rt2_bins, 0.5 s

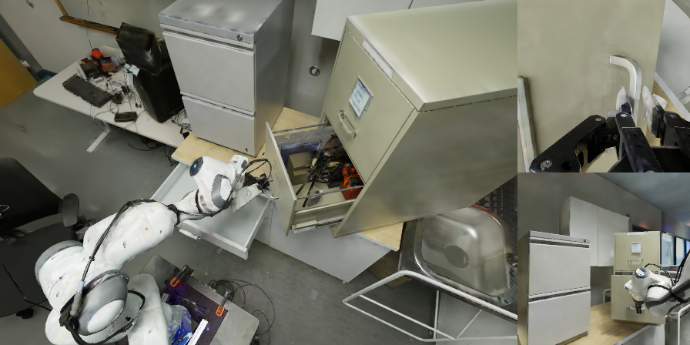R 582 -118 221, 50 -48 -72, -51 51 -69, 14. Camera 102 -346 1116, 49 28 -82, 50 -87 0

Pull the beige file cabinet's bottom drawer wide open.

0 87 170 128 128 128 128 255
